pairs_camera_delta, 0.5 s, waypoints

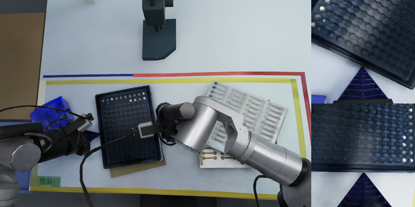R 10 63 696, -37 9 92, -24 -97 0, 0. L -219 117 715, 51 -4 86, 59 75 -31, 0. Camera 717, -10 -14 -99

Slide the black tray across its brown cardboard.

R: position x=-3 y=+11 z=-3 rotation rx=-0.2 ry=-1.0 rz=-1.5 | L: position x=+10 y=+18 z=-5 rotation rx=+1.4 ry=+0.5 rz=+0.1
